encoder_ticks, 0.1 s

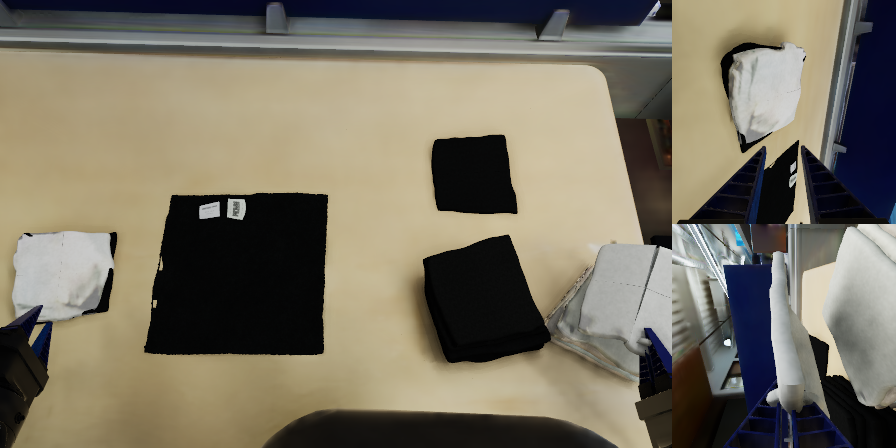R joints 33 -25 -16 -98 21 -33 52, 305 -427 169, 99 -2 -10, -10 0 -99, 10. L joints 33 43 8 -103 63 4 15, 313 490 98, 85 15 -50, 49 9 87, 37. Camera 137 14 889, 41 2 -91, 4 -100 0
2426,1769,1865,930,2288,1670,2639,10,2428,2543,2138,878,2768,2099,2219,37

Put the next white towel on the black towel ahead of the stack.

2426,1769,1865,930,2288,1669,2639,0,2428,2543,2138,878,2768,2099,2219,38
